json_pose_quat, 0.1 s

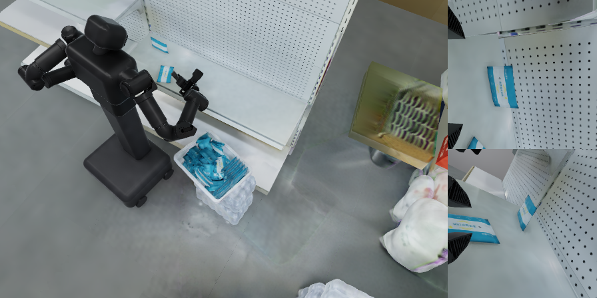R 353 -100 75, 31 90 -30, 43 -41 -80, 31. L 263 233 112, 95 -13 -27, -15 -99 -3, 94. Camera -527 -1177 1715, 37 28 -89, 64 -77 2
{"right": {"position": [0.353, -0.100, 0.075], "rotation": [0.533, -0.799, -0.099, -0.259], "gripper": 0.031}, "left": {"position": [0.263, 0.233, 0.112], "rotation": [0.033, 0.795, -0.068, 0.602], "gripper": 0.094}}

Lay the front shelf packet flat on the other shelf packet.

{"right": {"position": [0.377, -0.079, 0.101], "rotation": [0.515, -0.781, -0.219, -0.278], "gripper": 0.032}}
